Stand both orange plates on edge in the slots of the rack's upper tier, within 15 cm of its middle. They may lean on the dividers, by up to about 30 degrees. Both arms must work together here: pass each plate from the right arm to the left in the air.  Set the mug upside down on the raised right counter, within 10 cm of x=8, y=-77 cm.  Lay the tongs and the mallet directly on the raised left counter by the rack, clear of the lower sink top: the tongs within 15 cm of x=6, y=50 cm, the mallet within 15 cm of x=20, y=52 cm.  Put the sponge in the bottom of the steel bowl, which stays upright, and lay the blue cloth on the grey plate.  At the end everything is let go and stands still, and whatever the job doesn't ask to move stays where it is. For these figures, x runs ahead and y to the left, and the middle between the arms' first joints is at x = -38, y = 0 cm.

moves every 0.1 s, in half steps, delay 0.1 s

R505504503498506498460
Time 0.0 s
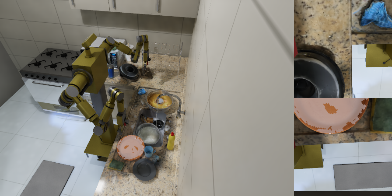C544 R453796464498600496476496403085e415766446 L496797679499600501479501402084e470768714

R505512505498512500460
R513524514496526499460e494496489
R523534522491538496471e496494489
R525542523488548492491
R531548530488560490500
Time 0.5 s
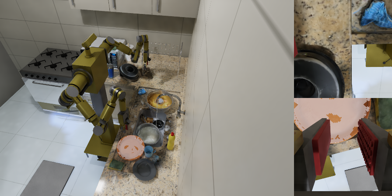C544 R457800468500600491452492413025e415766446 L496797679499600501479501402084e470768714

R528554537487564488500
R524556538487566484500e509528535
R518556537489564484500e504528530
R515554532488564482500
R509554535490564480500
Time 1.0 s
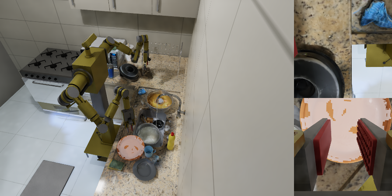C544 R465814477506597477408497461025e418775456 L496797679499600501479501402084e470768714

R501554536492562479500
R495556536493564475500
R491554535492564473500
R484552532492562473500
R480552531494560471500
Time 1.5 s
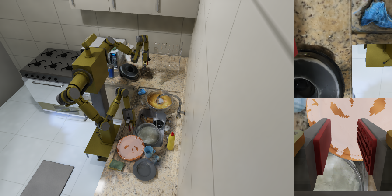C544 R466827486513592464406522524025e415789472 L496797679499600501479501402084e470768714

R474552530496560470500
R467552529495560468500
R463548528495556468500
R460546525495552468500e433556571
R463540520496544472500e432548565
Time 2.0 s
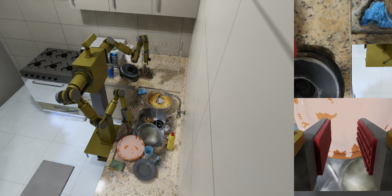C544 R460839493518585451446550568025e404803486 L496797679499600501479501402084e470768714

R461534518499536478500
R471524508499524486500
R483516506499514494500
R490508502500506498500e480510521
R492504500e483508516
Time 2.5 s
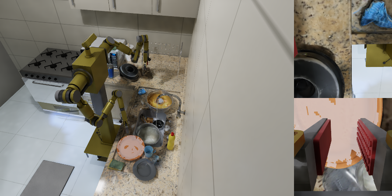C544 R455845496520582446474558578025e394810496 L496797679499600501479501402084e470768714

R491504498
R495504497
R495502497
R495502497
hold
hold
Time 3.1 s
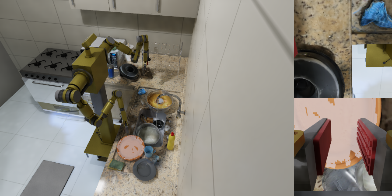C544 R454845496519582446474557578025e392811498 L496797679499600501479501402084e470768714

hold
R498510502
R497518505
R498536509
R496552511
R494558511e463514518
R494560511e461514520
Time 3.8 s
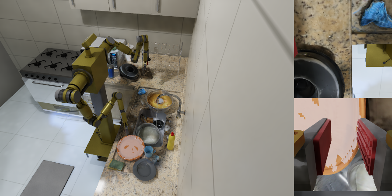C544 R454854498519582446474557578025e388812498 L496797679499600501479501402084e470768714

R496544503
R500526490
R503512487
R503504485
R505502487
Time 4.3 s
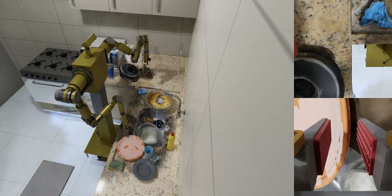C544 R454863498519582446474557578025e383814499 L496797679499600501479501402084e470768714

R504500489e493502504
R503500493e491502508
hold
hold
hold
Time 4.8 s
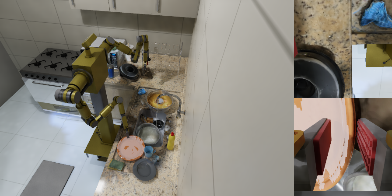C544 R454863495519582446474557578025e382814499 L496797679499600501479501402084e470768714

R500500500500500500492
R500500500500500500492
R500500500500500500486
R500500498500500500489
R500500500500500500491
R500500500500500500494
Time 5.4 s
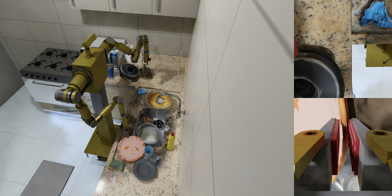C544 R454863495519582446474557578008e382815499 L496797679499600501479501402084e470768714

R500500500500500500495
R500500500500500500495
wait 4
R498492502
R497486507
R496482511
R497478515
R496482519
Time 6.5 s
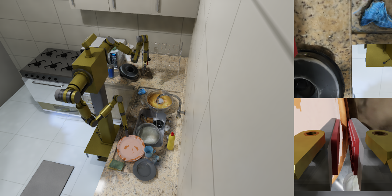C544 R453860497518582446474557578008e383814500 L496797679499600501479501402084e470768714

R495488524
R493492526
R491496526
R492498522
R495498517
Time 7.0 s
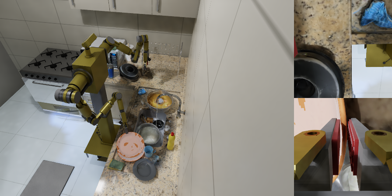C544 R452857503519582446474557578007e383814505 L496797679499600501479501402084e470768714

R498500511
hold
hold
hold
R500500500500500500519
R500500500500500500519
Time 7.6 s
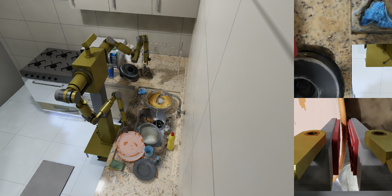C544 R452857505519582446475557578008e383814506 L496797679499600501479501402084e470768714

R500500500500500500516
hold
hold
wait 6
R500500498498500498500
R501502496493500497500
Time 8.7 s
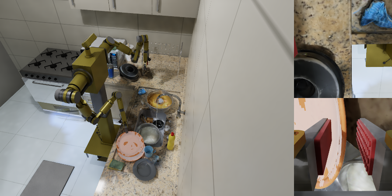C544 R451857505519582446475558578024e383814506 L496797679499600501479501402084e470768714

R503506493485500497500
R502508491480500494500
R502510489478500492500
R503512487476500493500e484502522
R503510487476500493500e483502526
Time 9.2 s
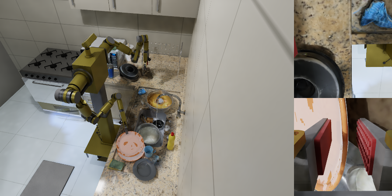C544 R452859502523571433478571567024e383814507 L496797679499600501479501402084e470768714

R500510492478500492500
R501506494485500495500
R501504496489500498500
Re488500513
Re488502509
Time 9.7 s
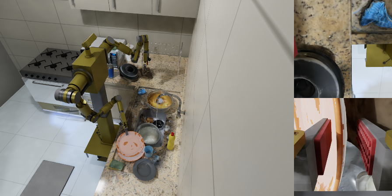C544 R453861500526559423482581556024e381814511 L496797679499600501479501402084e470768714

hold
hold
hold
R500498500500500500476
R500500500500500500476
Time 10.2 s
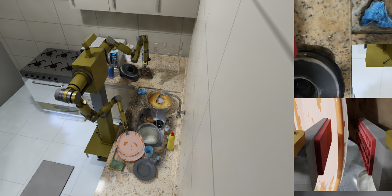C544 R453861500526558423482581556019e380814513 L496797679499600501479501402084e470768714

R500500500500500500487
R500498500500500500495
R500500500500500500495
R500500500500500500495
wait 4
R500490498500498500495 L503502493498506498460
R500480498498496498495 L505504487496510499460
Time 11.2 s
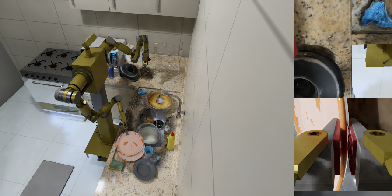C544 R453861500526559423482581556005e380814512 L496797678499600501478501403080e470768714

R499454496495494497495 L513506473489520498463e497482537
R498432492493492497495 L520510459485532495482e495482544
R503418495493490495495e486504501 L525514452481542490500
R506406499491486496495e484504503 L528516437477550488500
R534434534498472500495 L527518431476552484500
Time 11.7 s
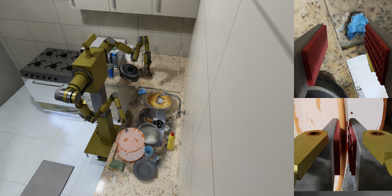C544 R453844499534553422478585549005e378815511 L501800667503599486448489415035e468768720

R569460565505458503495 L526518427476554481500
R582480579507454505495 L522520428475554479500
R583498585510452508495 L520520427477552476500
R583496583507450507495 L516520427478552472500
R584490581507448503495e500502490 L514518428477552468500
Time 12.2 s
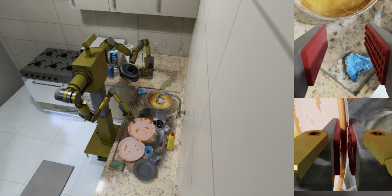C544 R472837518559559445455581538005e379814511 L508804646510591459410490457035e463776721

R579488576504448501495 L512520430479548466500
R573484569504450499495 L510520429478546464500
R570478563503448495495 L503520428480544461500
R569476559501448494495e502504461 L502520428481542459500
R563474550498450492495e496502462 L498520429483542457500
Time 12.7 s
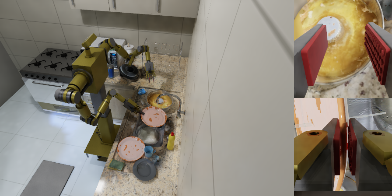C544 R493832540578560484441580512005e382814501 L512808626516575436403523502035e453789722

R559468549502450489495 L498520429482540455500
R556464542500452488495 L494520430482536453500
R552462532499454486495e516490439 L492520430482532453500
R540466524499462486495e503494456 L488520433484530452500
R530472516500472490495 L487518435484526452500
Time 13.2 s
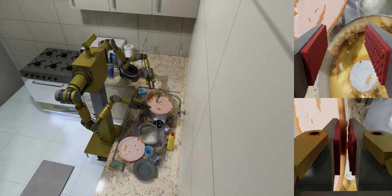C544 R507824554583551523451586485005e385813487 L512812606520553418431568526035e441800719

R519482510498480492495 L485516446488520460500
R513488501501488494495e498500490 L487514456491514467500
R506496501e488506513 L492508469493510477500
L494506483496506489500
L499504494
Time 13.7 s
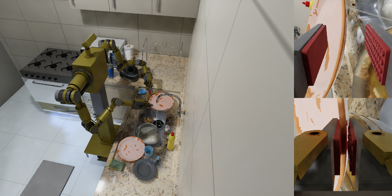C544 R511820556581547535458588479005e386812481 L509815594522537410461588527035e433806716

hold
hold
hold
L496500489
L494500479
L497504466
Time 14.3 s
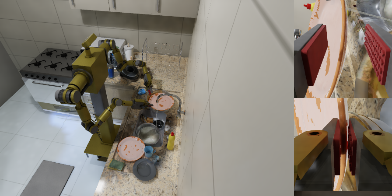C544 R511820556581547535458588479005e386812481 L509815592521537409462589527035e433806715

L501510457
L505512456
L508514460
L508512468
L505508474
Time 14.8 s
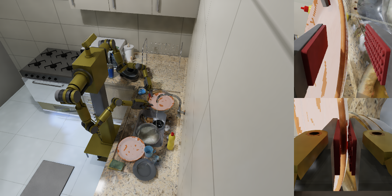C544 R511820556581547535458588479005e386812481 L510819581521537409462589527035e434808707

L503502487
hold
hold
hold
L500500500498500500465
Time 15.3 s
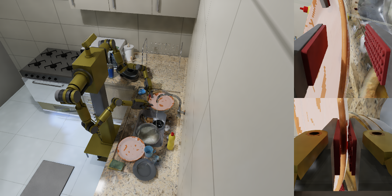C544 R511820556581547535458588479005e386812481 L510819579521537409462589527035e435808705

L500500500498500502465
L498502500500500502477
L500500500500500500495
L500500500500500500495
L500500500500500500495
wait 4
R500500500500500500528
R500500500500500500528
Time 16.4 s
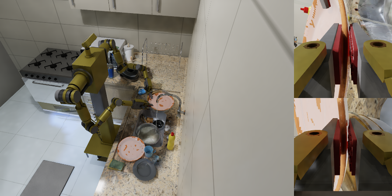C544 R511820556581547535458588479007e386812481 L510819579521536409461588526006e435808705

R500500500500500500524
R500500500500500500506
hold
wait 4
R491496496
R484492493
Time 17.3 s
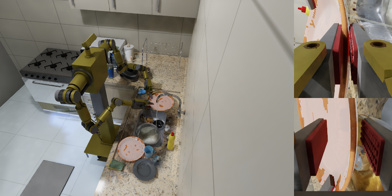C544 R511819556582546535459589480032e386812482 L510821579521537409461588527006e435808705

R467484486500502502500
R451476480498504502500e462516516
R447498472500520510500e450526565 L507496503501496504495
R446522466506536519500 L513492503504492507495
R451530469506542519500 L526482509507486513495
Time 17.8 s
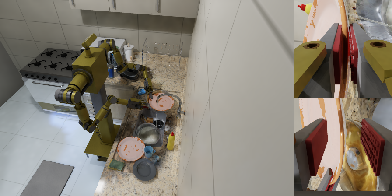C544 R501817549583551525452586484032e379815489 L511820579522538410458587527006e435807704

R456536464504546520500 L538472515510478518495
R454538465504548518500 L549458520513468524495
R452534463503548516500 L554448526514462528495
R449534461502550512500 L553440530514458526495
R448532458502550510500 L550442537514454526495
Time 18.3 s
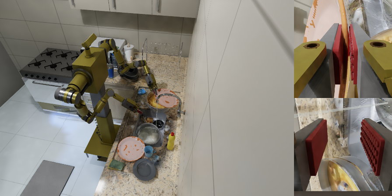C544 R488826537577563489438577514032e371816513 L523812586535556425432571520006e443804693

R446532454500550510500e505490534 L543440538509452523495
R445528452499550506500e515492521 L536442544509450523495
R449522449496548503500 L527442550508450521495
R444526446496550501500 L520438555508448517495e553438462
R439524443494552499500e523496501 L503440565505446515495e550440473
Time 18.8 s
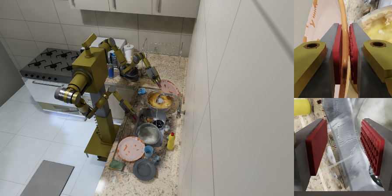C544 R473835523559567456448574543032e370813523 L532797600551572453415551488006e455792676

R439520441491550498500e533496491 L493440575506446511495
R440518439489548496500 L491440575504446507495
R438520439489546496500 L491438573501444506495e534440475
R451542449489538494500 L495438575499442504495e538436486
R461560461489530494500 L499436576500442498495
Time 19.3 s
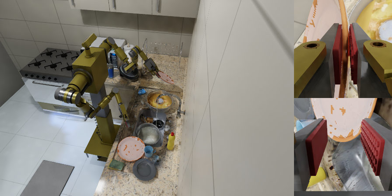C544 R456842506533561428475579556032e374812523 L530781620560579487429544445006e465777667

R477564478491514498500 L500436571497442495495
R495562495 L502436569494442493495e524440489
R498544498496500501500e507504484 L504438571494442489495e527440501
R498526498e513502485 L508434570495442485495
R502510500 L510434569492442481495
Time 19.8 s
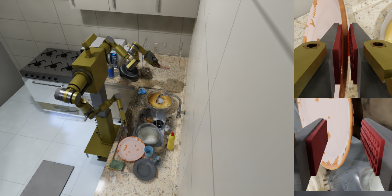C544 R452857503526557422482582554032e374813521 L531764641563575519474544414006e471762663

L514434567491444477495
L517434564488444474495e516454509
L519432563488444470495e517452513
L524430565489448466495
L527430560486450462495
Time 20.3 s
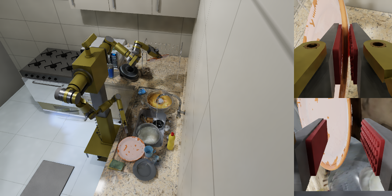C544 R452857503526556422482583553032e374813520 L535746658562563547534532411006e474750663

L528432557484452460495
Re506502491 L530432557485454458495
Re508502490 L530432557486454454495
L530432557486456452495
L531430561486460452495
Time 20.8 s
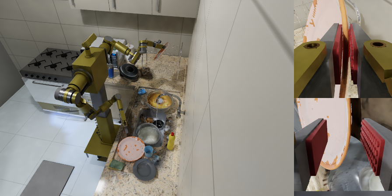C544 R452858503527556422482583553032e375813519 L544727674559546567576496435006e476742664

L532432565488462449495
L531448579492472459495
L528466596494480469495
L521484590496488482495
L513500575
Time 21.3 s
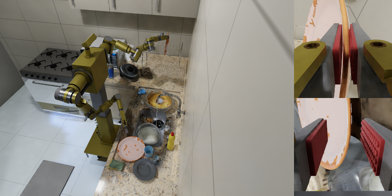C544 R452858503527556422482583553032e375813519 L553714695554531578582460459006e479739672

L508504549
L504504530
L503502514
L501500504
hold
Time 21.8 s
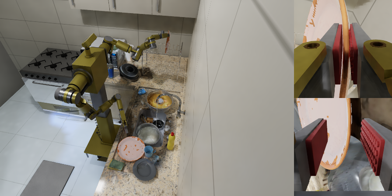C544 R452858503527556422482583553032e376813519 L555714704553531579582460460006e480741679

hold
R500500500500500500488 L500500510
R500500500500500500488 L500498518
R503508493500500500492 L502496538
R508516488 L503494556
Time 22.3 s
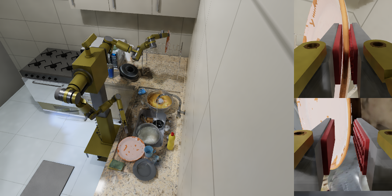C544 R452858503527556422482583553018e376813519 L555714708553530579582460460006e480742682

R510524481 L505500564
R511530475 L506506568e499522535
R511526473 L508514568e497528535
R509520474 L511522565
R509512476 L511522565
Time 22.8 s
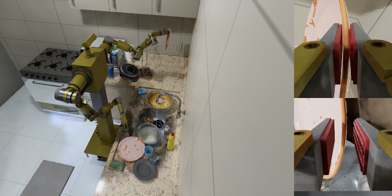C544 R455864497527556422482583553018e376814515 L557715725554531579582459460006e480747692

R507506476 L509522563
R506504478 L507526556
R506504478e507502476 L506530550
R507502482e510502478 L505538536
R507500484 L503544524
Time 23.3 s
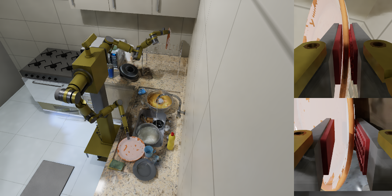C544 R457866491526556422482583553018e377815511 L560722739554531579582459460006e478754702

R504500491 L501546514
L500546508
L498536502
L498524500
L498520502
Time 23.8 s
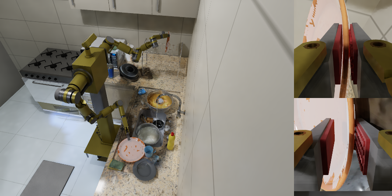C544 R457866490527556421482583553018e378815509 L560733742553531579582460460006e475762705

L500518502
L500516500
L498514500
L500508500
hold
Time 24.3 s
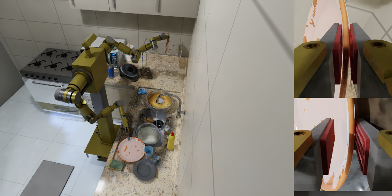C544 R457866490527556421482583553018e378815509 L560737742553531579582460460006e474765706

hold
hold
R500500500500500500482 L500500500500500500532
R500500500500500500482 L500500500500500500532
R500500500500500498491 L500502500500500500527
L500500500500500500509
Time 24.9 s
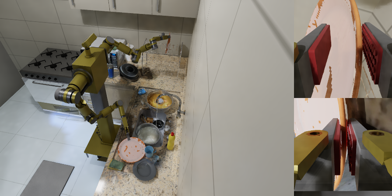C544 R457866489527556421483583553005e378815509 L560737742554530579582460460032e474765706

R500500500500500500495
R500500500500500500495
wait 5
R498490500 L494494493
R498480502500498500495 L491486488
R497456505498496498495 L485468475
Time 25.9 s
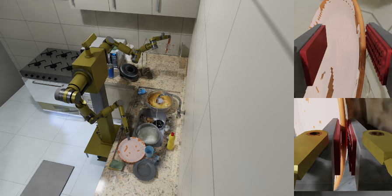C544 R457865489527556422483583553005e378815509 L559735742553530579582459460036e474764705

R495436507496494499495 L476454462
R496422509495492497495 L470456443501506506500
R494410509495490495495 L467462429503510514500
R510418527498484498495 L474500412506524531500
R525428540500478500495e501498514 L481538398512536547500
